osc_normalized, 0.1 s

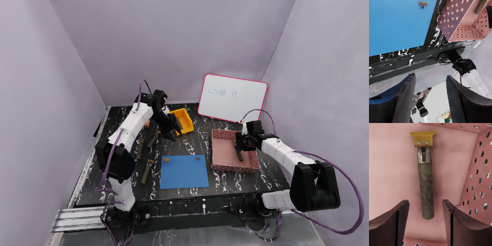R 309 -293 73, 52 0 -86, 4 -100 2, 45. L 302 78 226, 1 -52 -86, 27 -82 50, 40. Camera -124 68 826, 64 -4 -76, -5 -100 1

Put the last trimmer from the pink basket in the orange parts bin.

[-0.003, -0.002, -0.022, -0.005, -0.003, 0.000, -0.04, 0.005, -0.004, 0.012, -0.009, 0.002, 0.003, 0.07]
